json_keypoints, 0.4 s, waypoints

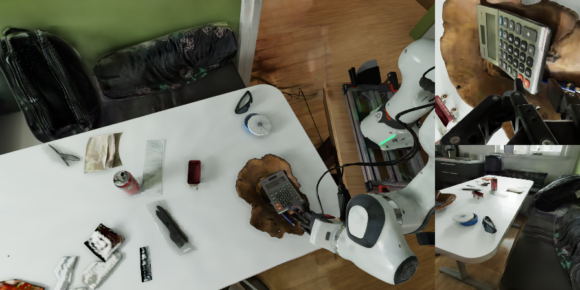R 381 354 88, 38 -47 -80, -49 63 -61, 34. Camera 630 518 878, 3 -45 -89, -100 -6 0
{"arm": {"points": [336.1, 411.0, 183.3, 394.6, 337.0, 104.3, 368.1, 371.2, 71.4]}}

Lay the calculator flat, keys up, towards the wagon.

{"arm": {"points": [334.3, 409.9, 142.9, 400.9, 330.6, 76.5, 376.6, 360.7, 38.3]}}
